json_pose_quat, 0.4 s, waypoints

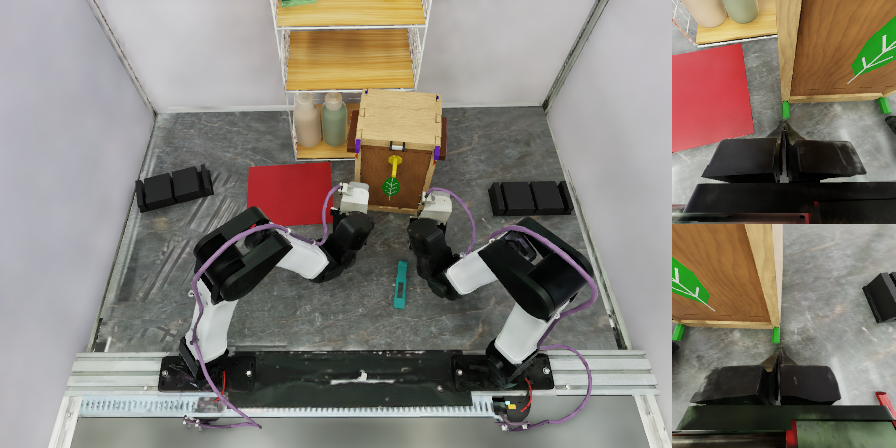R 342 -173 20, 92 -8 -39, -9 -100 1, 0. L 364 -4 18, 91 -15 -39, -16 -99 0, 0. Camera -189 12 955, 50 2 -87, 0 -100 -3
{"right": {"position": [0.342, -0.173, 0.020], "rotation": [0.028, 0.834, -0.033, 0.550], "gripper": 0.000}, "left": {"position": [0.364, -0.004, 0.018], "rotation": [0.044, 0.831, -0.069, 0.550], "gripper": 0.000}}

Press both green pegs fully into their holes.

{"right": {"position": [0.352, -0.165, 0.022], "rotation": [0.017, 0.833, -0.028, 0.552]}, "left": {"position": [0.371, -0.009, 0.020], "rotation": [0.048, 0.831, -0.076, 0.549]}}
